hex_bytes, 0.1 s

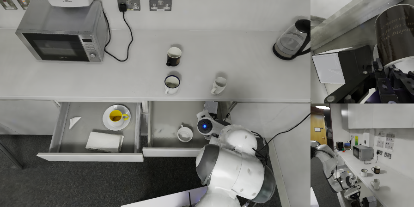R 352 1163 427, 36 88 31, -35 43 -83, 8. Camera 1073, 0 89 45, 100 0 0

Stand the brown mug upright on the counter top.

8327C379D7DE7BE823FFF
